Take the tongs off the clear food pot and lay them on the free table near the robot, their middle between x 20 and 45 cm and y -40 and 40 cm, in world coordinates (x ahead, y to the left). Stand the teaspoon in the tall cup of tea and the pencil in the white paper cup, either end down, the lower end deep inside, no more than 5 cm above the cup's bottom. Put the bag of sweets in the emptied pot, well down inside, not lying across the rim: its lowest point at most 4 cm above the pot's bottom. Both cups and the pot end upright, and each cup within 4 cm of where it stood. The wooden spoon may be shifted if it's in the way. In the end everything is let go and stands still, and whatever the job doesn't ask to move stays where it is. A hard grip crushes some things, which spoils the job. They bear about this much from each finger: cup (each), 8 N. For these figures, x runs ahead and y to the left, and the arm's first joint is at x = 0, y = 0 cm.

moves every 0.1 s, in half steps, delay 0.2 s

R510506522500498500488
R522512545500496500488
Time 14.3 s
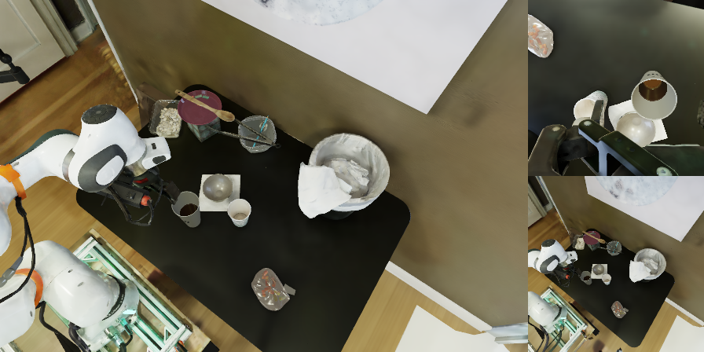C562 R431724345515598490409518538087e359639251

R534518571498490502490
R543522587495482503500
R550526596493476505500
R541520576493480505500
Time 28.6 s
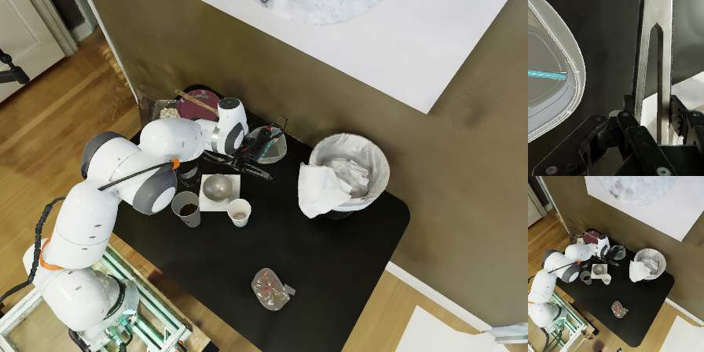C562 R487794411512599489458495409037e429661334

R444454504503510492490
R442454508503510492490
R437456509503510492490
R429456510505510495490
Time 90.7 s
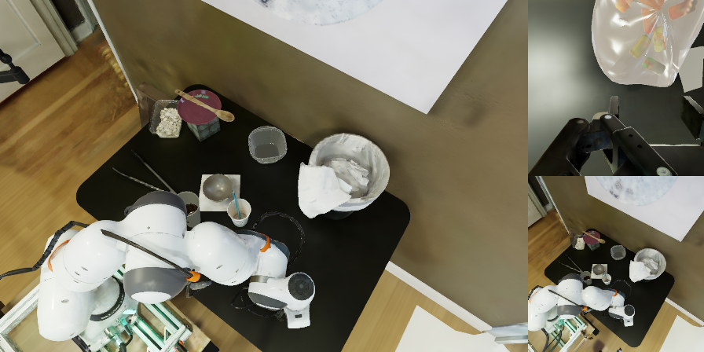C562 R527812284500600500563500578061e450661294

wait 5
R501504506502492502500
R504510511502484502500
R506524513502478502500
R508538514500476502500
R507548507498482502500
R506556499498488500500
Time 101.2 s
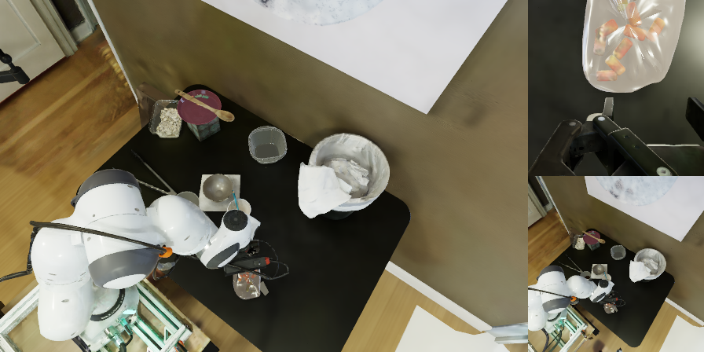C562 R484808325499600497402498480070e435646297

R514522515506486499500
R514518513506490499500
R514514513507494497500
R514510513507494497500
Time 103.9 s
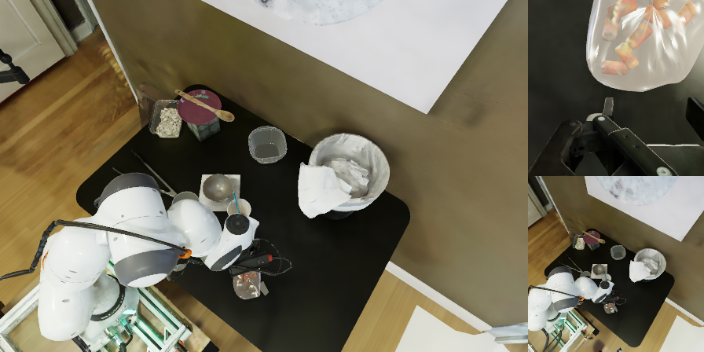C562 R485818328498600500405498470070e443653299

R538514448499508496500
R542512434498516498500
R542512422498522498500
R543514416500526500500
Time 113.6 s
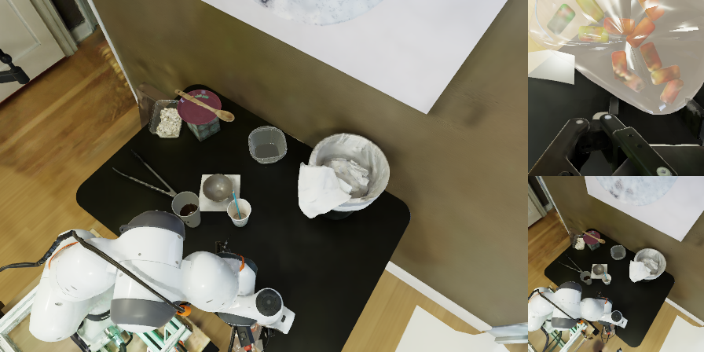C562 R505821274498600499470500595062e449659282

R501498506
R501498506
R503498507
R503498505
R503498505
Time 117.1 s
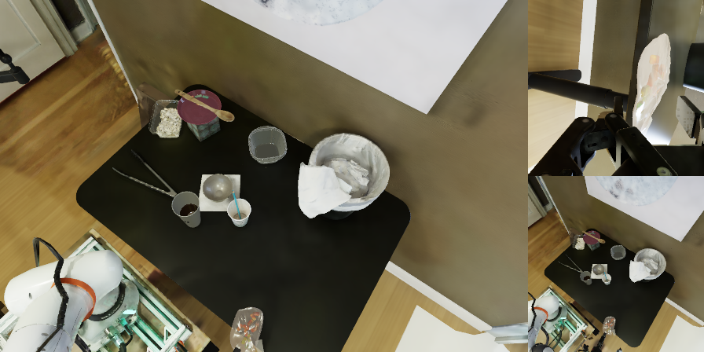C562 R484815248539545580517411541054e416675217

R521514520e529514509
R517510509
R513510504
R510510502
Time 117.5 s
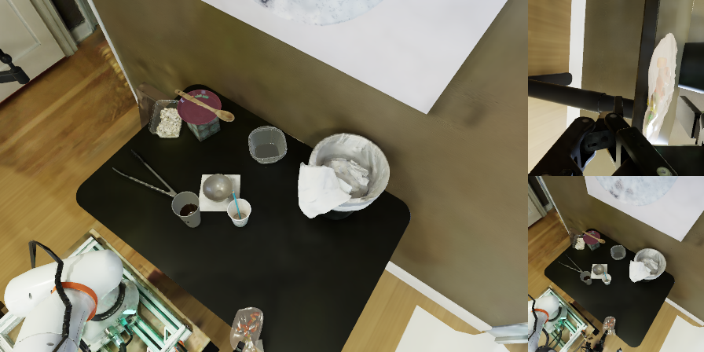C562 R487818253539540583516408537054e418681215

R508512499
R506512499497502506500
R506514501495502505500
R502514498495500505500
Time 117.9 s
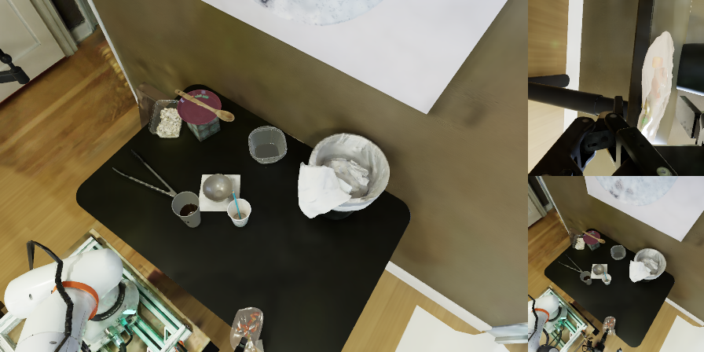C562 R489818256539540583516408536054e420681216

R498516498495500505500
R497516493495500505500
R496516491495500505500
R496514491497500506500
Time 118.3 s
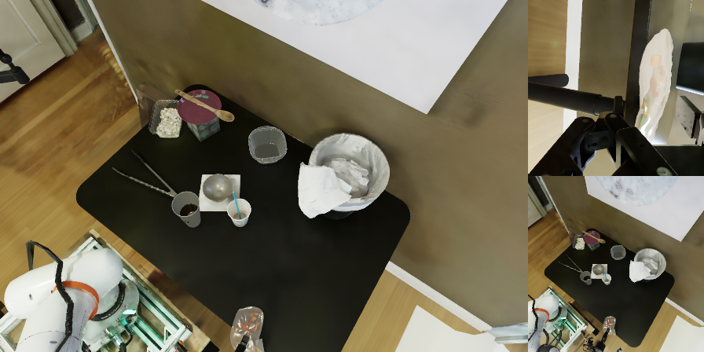C562 R491818257539540583516408536054e420681216

R496514491497500506500
R496514491
R495512493
R495508493
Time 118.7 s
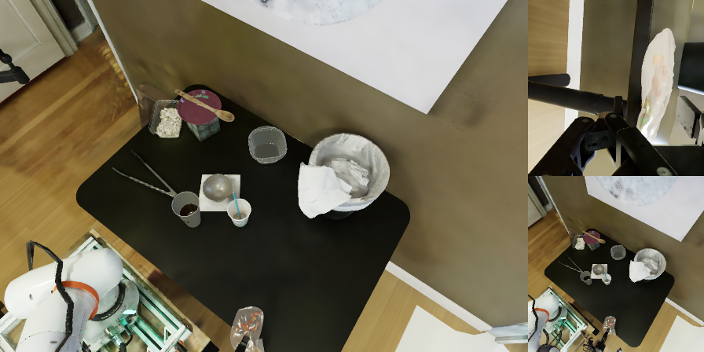C562 R491818257539541583517409537054e420681216

R499506496
R501502496
R503500496
hold
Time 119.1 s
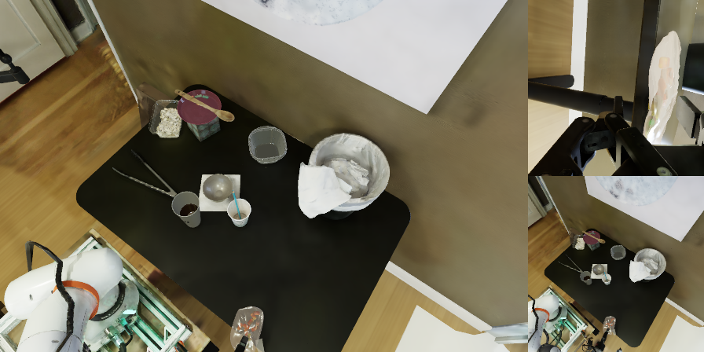C562 R490819256538542582518409538054e421681217

hold
hold
hold
hold
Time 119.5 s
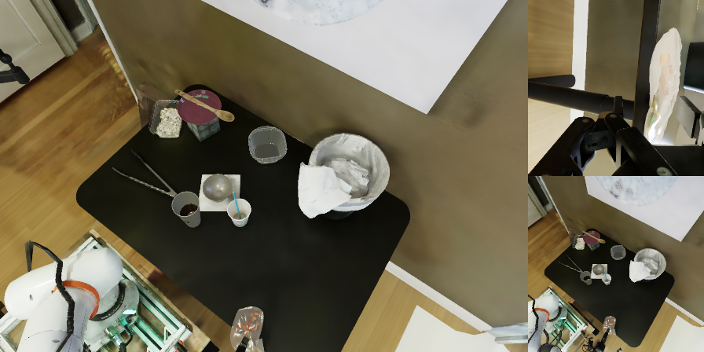C562 R490820256538542582519409538054e421681217

R500488502500500498460
R500476502500500498460
R499464504500500498460
R499452504500500498460
R499444504500500500467
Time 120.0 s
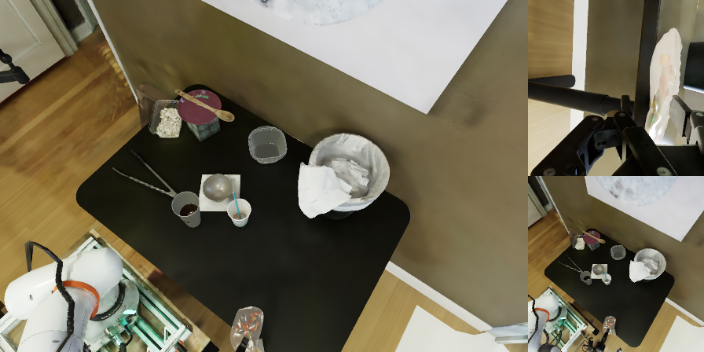C562 R490819256538542582519409538037e421681217

R497444504498500502476
R493448505496502501479
R491450504496502501481
R487462502496502501483
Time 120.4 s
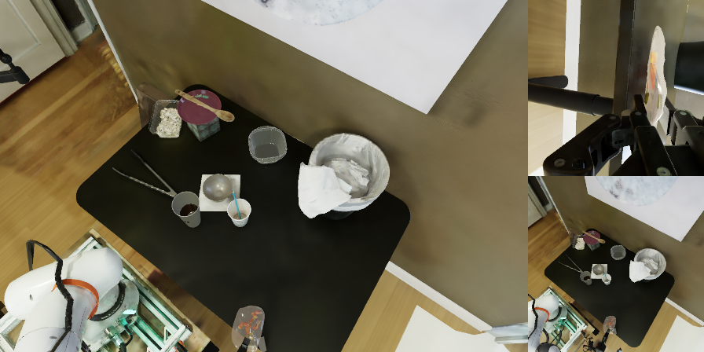C562 R492813256538540584517408536018e421678218

R486474499496504501485
R486486498496504501486
R487492496496504501487
R487494496496504501488
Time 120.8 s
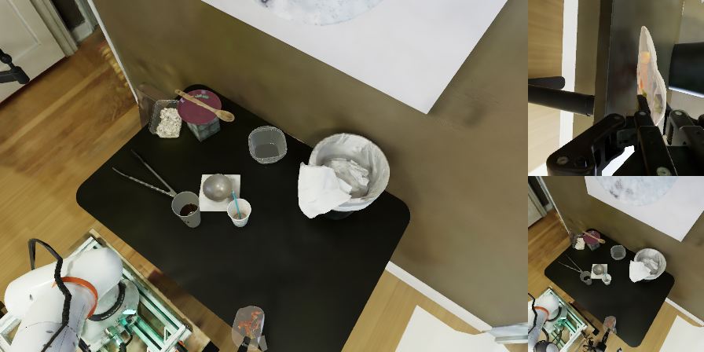C562 R492809257537540584517408536012e420674220

R487494496496504501490
R489496496494504501490
R492498497494502501490
hold
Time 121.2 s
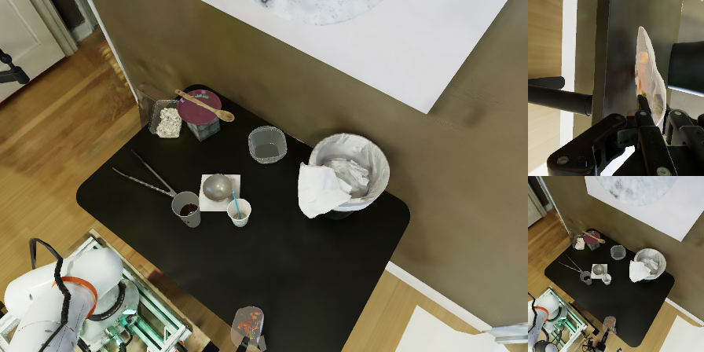C562 R491808257538540584518408536012e420673220

hold
R502504500
R502504500
R502506500
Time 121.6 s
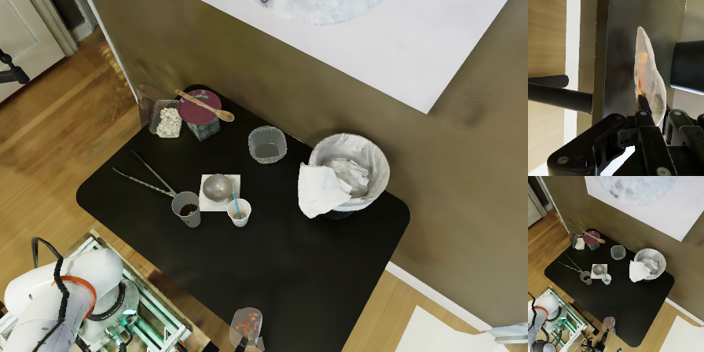C562 R490807257538542582519409538011e418671220

R502506500
R502506500
R502506500
R502506500
R502506500
R509484508
R515462517
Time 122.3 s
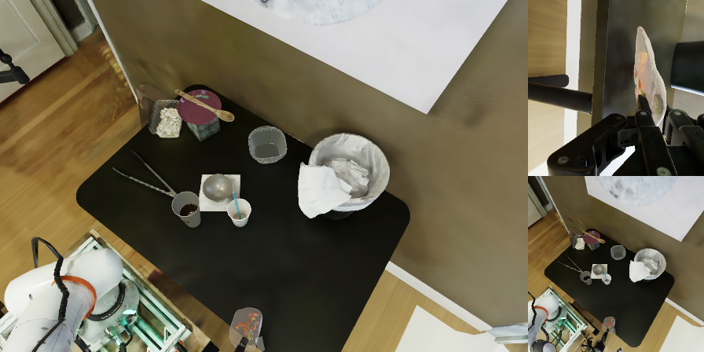C562 R490807257538542582519409538011e418671221

R525438531
R531416542
R531412563498498502490
R529414578499498504490
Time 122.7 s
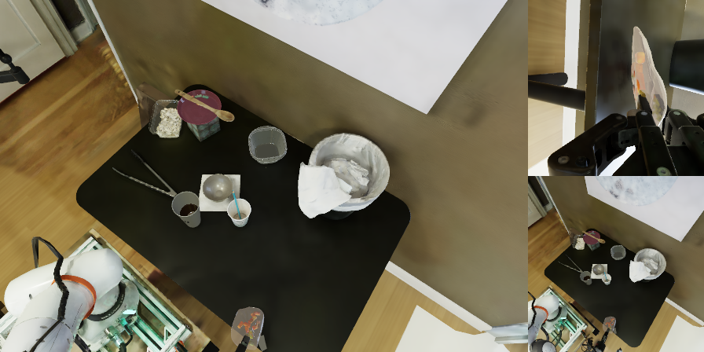C562 R492805258539543582518410539010e419669222

R522426581499498506490
R519434589496498509490
R518438591496498511490
R520438595494498513490
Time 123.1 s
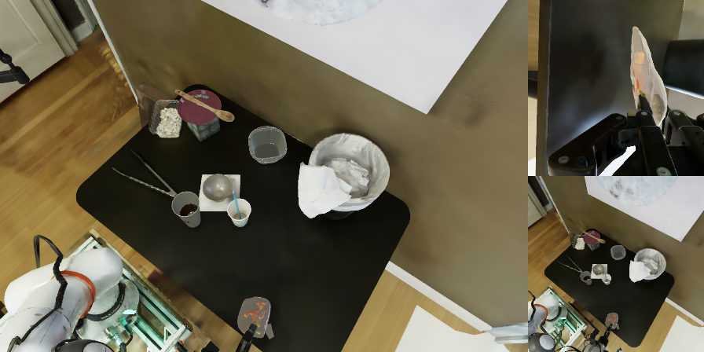C562 R498798267538546580517411542010e420662228

R515444574498500512490e508442568
R515444574496500511490
R517442576494500511490
R521440587492500513490
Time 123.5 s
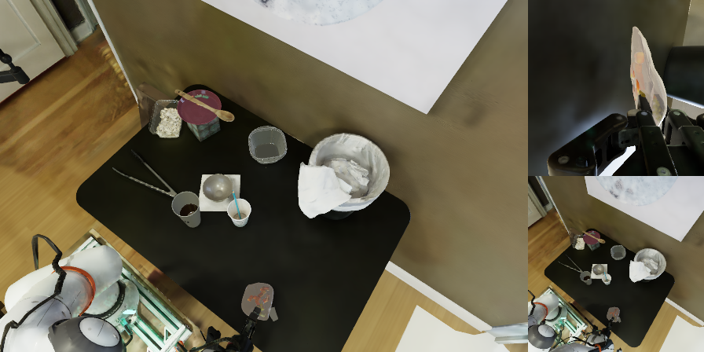C562 R501794279536551578520414547010e423656236

R516444572494500511490
R516444578494500513490
R518444580494500513490
R521442589492500513490
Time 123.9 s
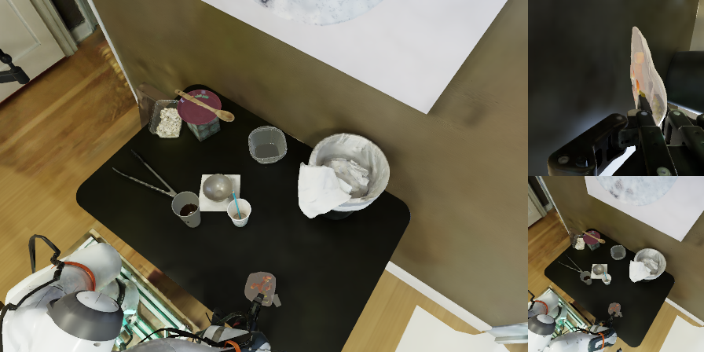C562 R503791288533557575522418552010e425651243

R517448574496500511490
R516446580494500511490
R518444582494500511490
R520442591494502513490
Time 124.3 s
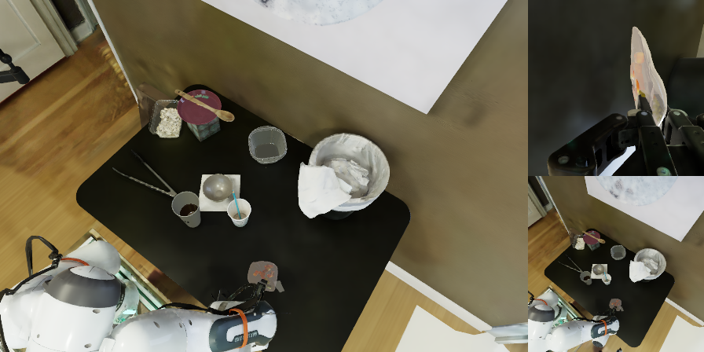C562 R506787300529564571525423559010e426646253

R517448576496502511490
R516448582496502511490e485468574
R515446586494502511490
R518444595494502513490
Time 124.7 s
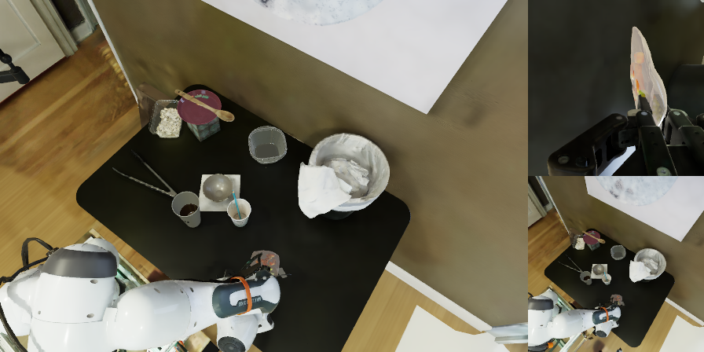C562 R508784309526569567528428563010e427643260

R516450578496502509490
R520446583496502509490
R521446585496500509490
R522446595496500511490
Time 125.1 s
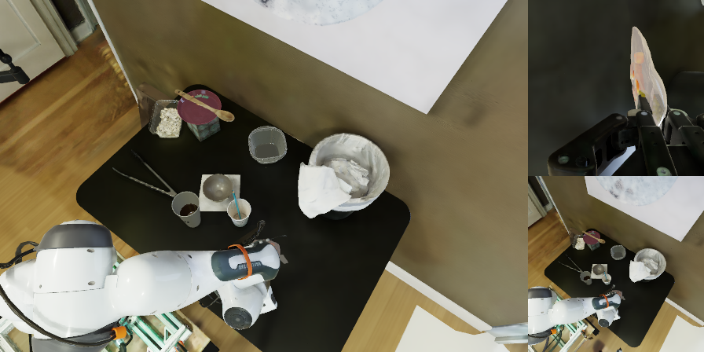C562 R509780321523575562530434568010e426640270

R518452580498500510490
R517452586498500510490
R514452590498500510490
R515450600498500510490
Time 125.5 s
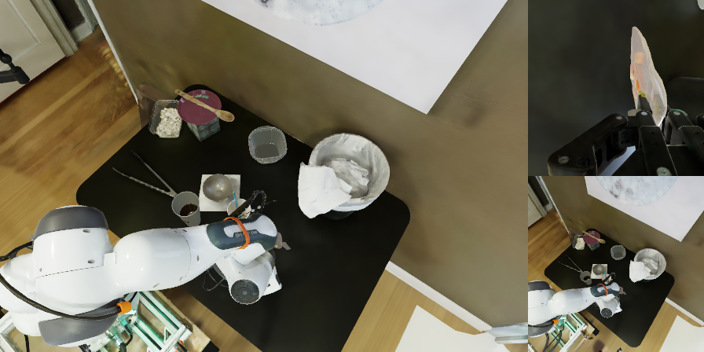C562 R511775331521579558531438572010e426639276

R511456583500502510490
R509456587499502508490
R508458589499502508490
R509456597498502510490
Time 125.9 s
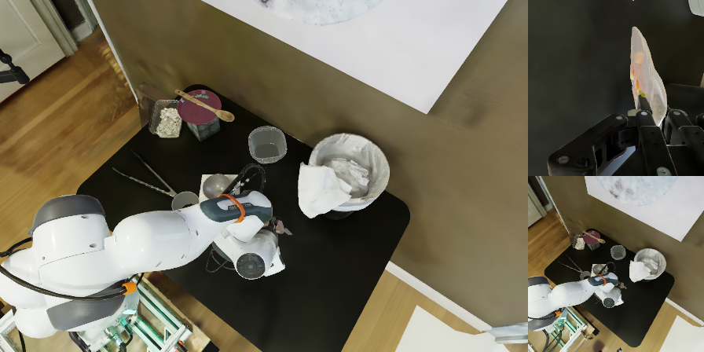C562 R512772343519581555532441574010e425638281

R506462578501502508490
R506462582501502508490
R503464584501502508490
R504464592499502508490
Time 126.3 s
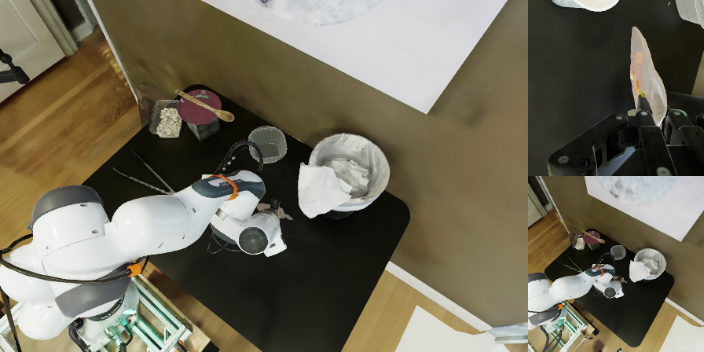C562 R513768354519583553532444576010e425638285

R502468578501502506490
R500472581501502506490
R499476585501502506490
R500476593501502506490
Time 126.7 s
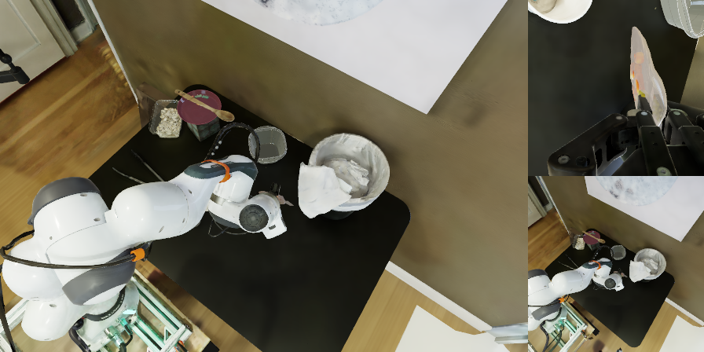C562 R513764366519583552531445577010e425638290

R500482579501502506490
R497488585503504507490
R497492587501504506490
R497496597501504504490
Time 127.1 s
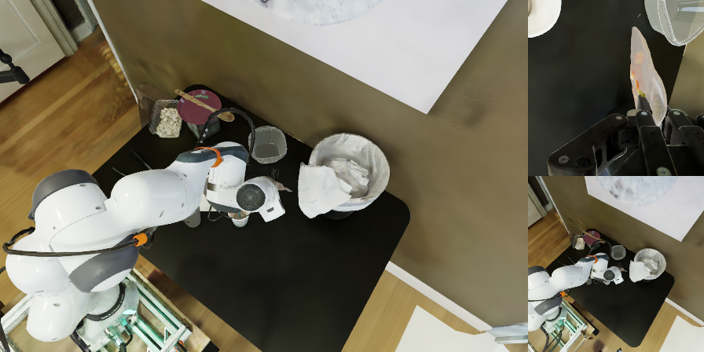C562 R513761377521584551530445578010e425639294

R498498581503504507490
R497502585503504507490
R497508587501504506490
R499510595501504506490
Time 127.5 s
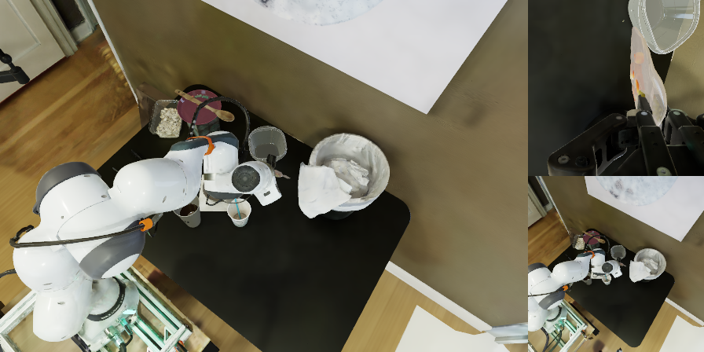C562 R511759388523583550529445578010e426640300

R498510579501502506490
R497516583501502506490
R499520585499504506490
R500524593499504506490
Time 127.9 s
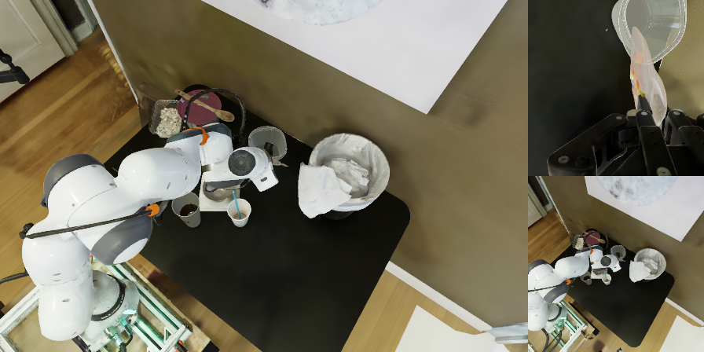C562 R510759400525583550528444578010e427642306

R498522577499504508490
R498526579499504508490
R501528571499504508490
R504528570499504508490
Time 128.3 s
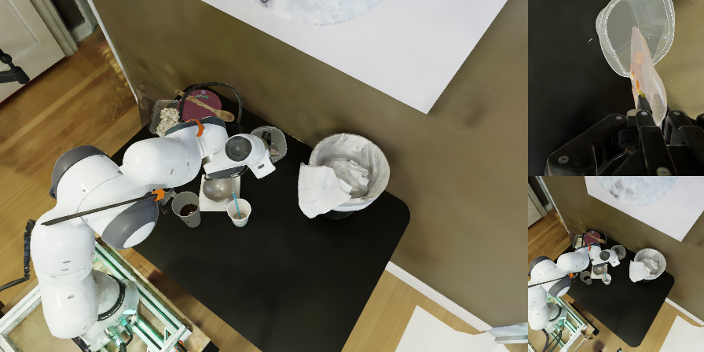C562 R508760412526583550527444578010e427645313

R502528565499504508490
R505526552499504508490
R505526541499504508490
R506524534499504508490
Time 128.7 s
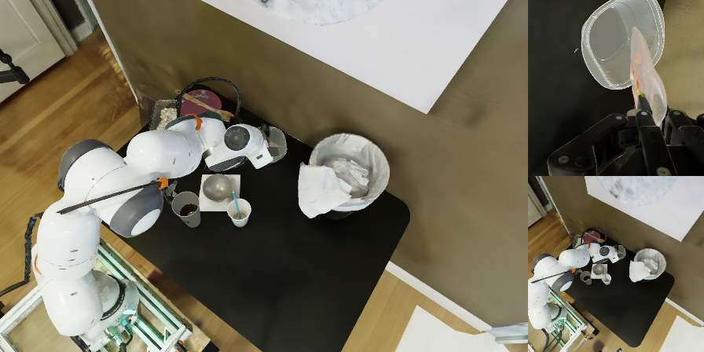C562 R508762421526582550527444578010e428649319

R505522527496504509490
R506522525496504509490
R504522525496504509490
R500522522496504509490
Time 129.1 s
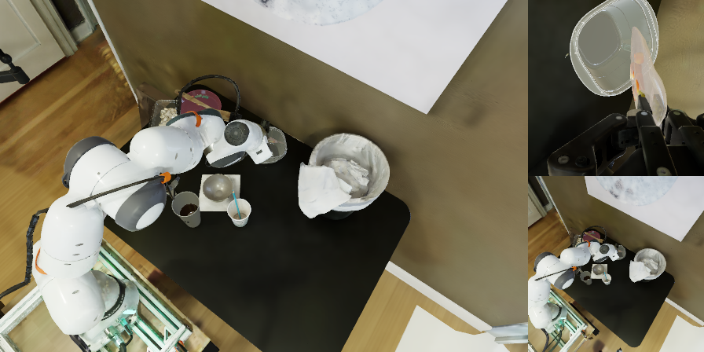C562 R508763426527582551526443578010e428651323

R500524522496504509490
R499522516496504511490
R500520510496504511490
R501520504496504511490
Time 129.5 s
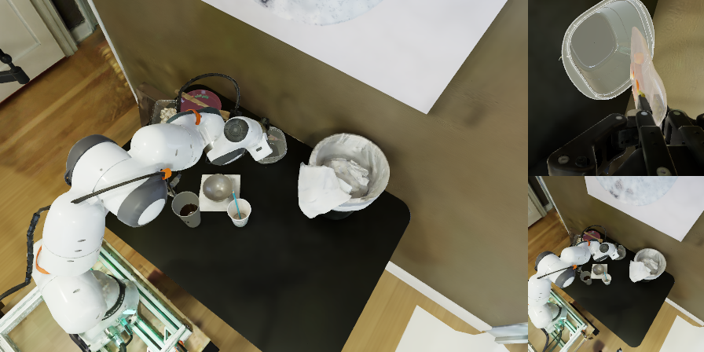C562 R508764429527582551526443578010e428653325

R502518500496504511490
R502518500496504511490
R500518500496502509490
R498514500497502508490
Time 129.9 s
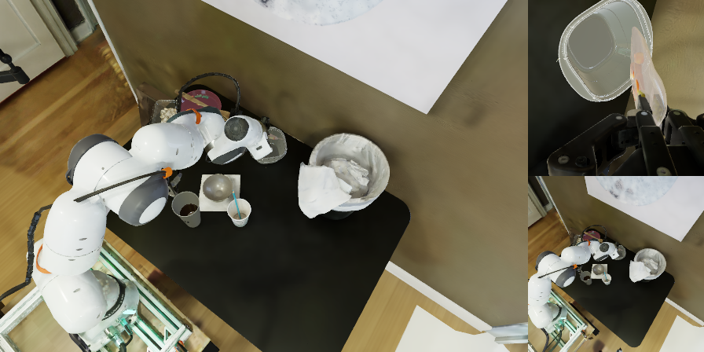C562 R508764430527582550527443578010e428653326

R496508499
R496504499
hold
hold
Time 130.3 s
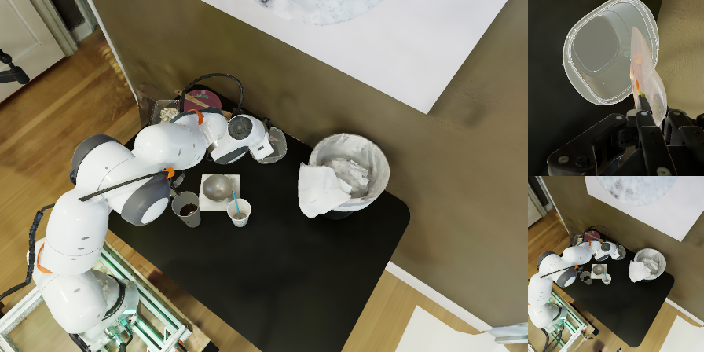C562 R508766430525584549530446578010e429654326

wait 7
R500518502
R501540506
R502566511
R505586515
R509568518
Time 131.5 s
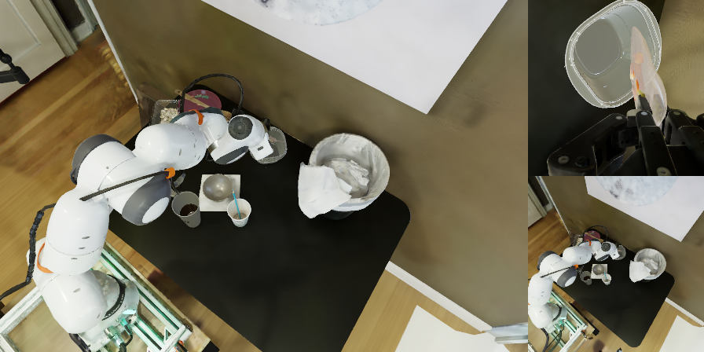C562 R507768430524584548531446579010e430655327

R513566521
R515558521505498497490
R517550521505498495490
R515546521505498495490
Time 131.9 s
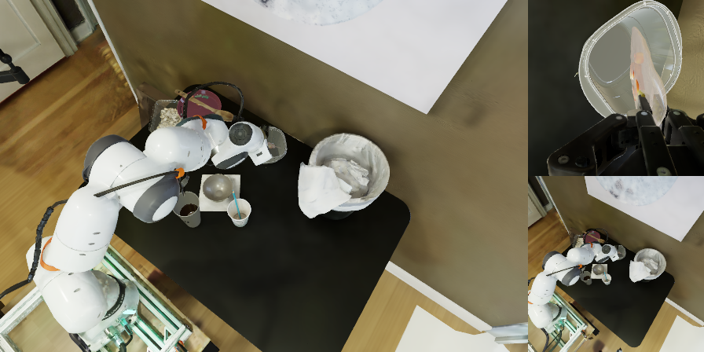C562 R507779430523585547532448579010e432661330

R513540519505498495490
R511530518505496497490
R511526516505496497490
R511522516505496497490
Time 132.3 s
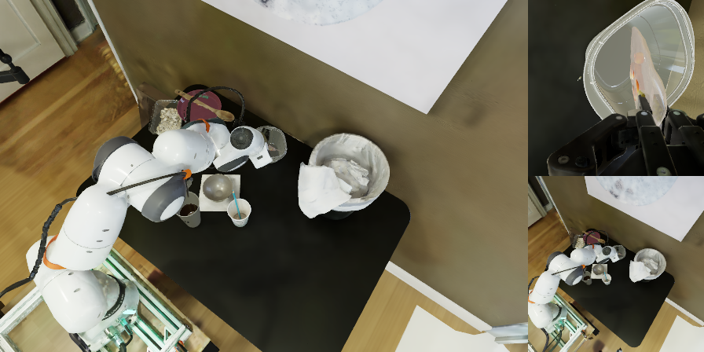C562 R507786431523585547532448579010e435665332

R510518514505498495490
R510520512505498495490
R510522512505498497490
R508520512503496496490
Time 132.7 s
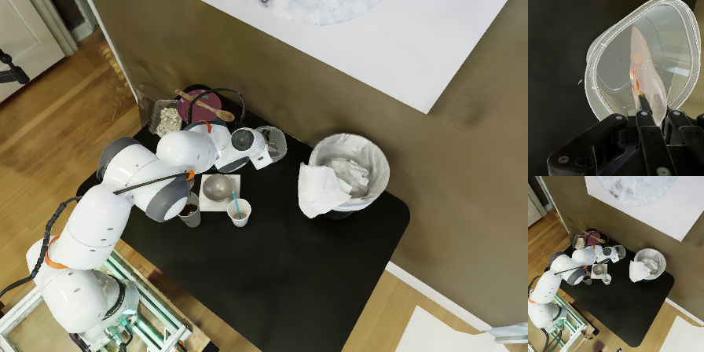C562 R508789432523585547532447579010e436668333

R508514512503496496490
R508508512505496497490
R506506509505498497490
R506504509505498497490
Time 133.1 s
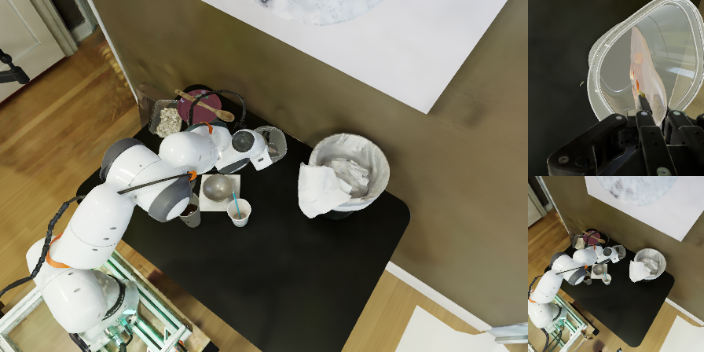C562 R508791433523585547532448579010e437670334

R507502507505498497490
R505502505
R506502503
R504502501
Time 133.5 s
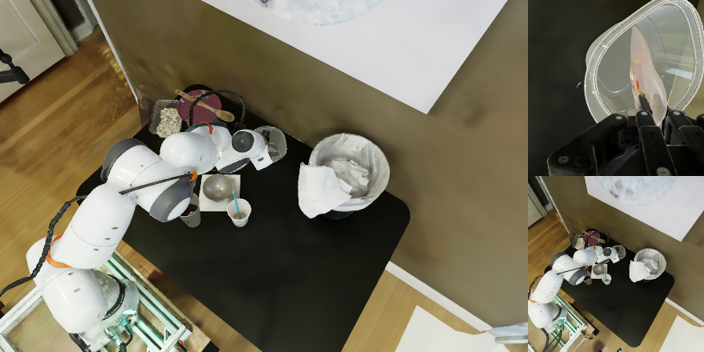C562 R508791434524584548531447579010e437671334

hold
hold
hold
hold
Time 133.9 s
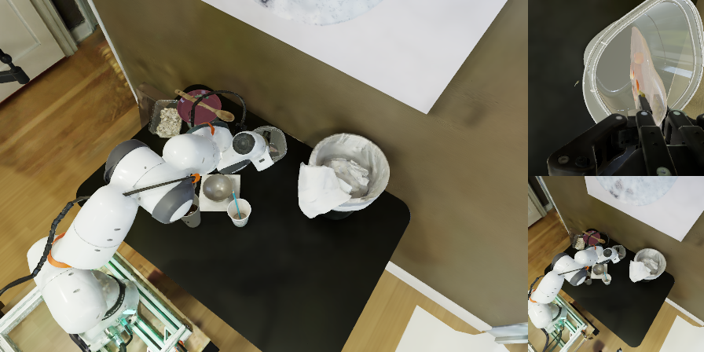C562 R509792434524584549530445578010e438672334

hold
hold
hold
R500500498498500500520
R500500498498500500520
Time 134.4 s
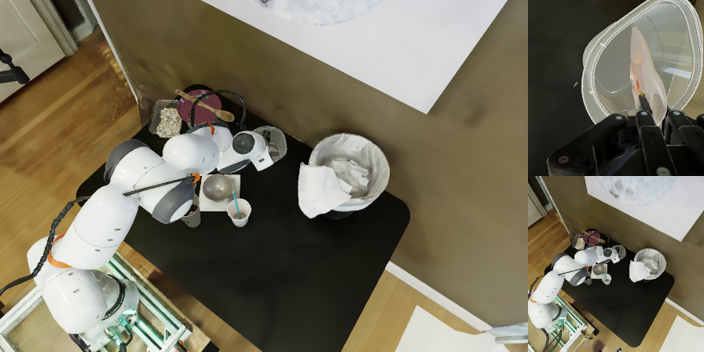C562 R509792434524584549530445578010e438672334

R500500498498500500519
R500500498498500500511
hold
hold
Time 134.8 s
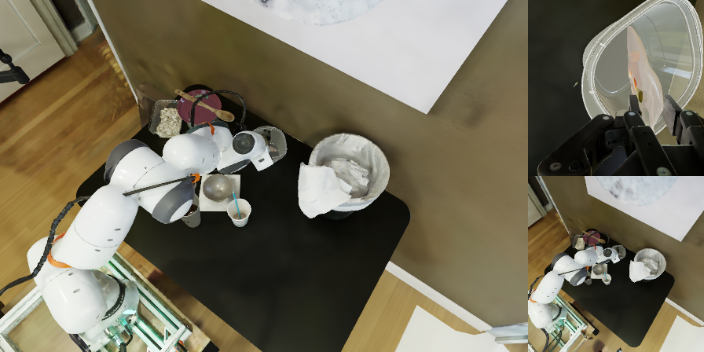C562 R509792434524584549530445578029e438672334

hold
hold
hold
hold
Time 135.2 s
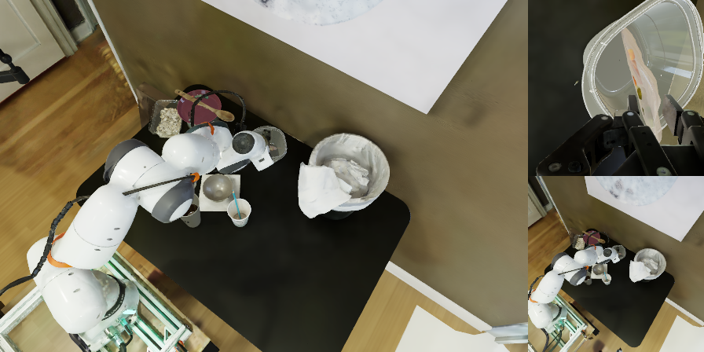C562 R509792434524584549530446578030e438672334

hold
hold
hold
hold
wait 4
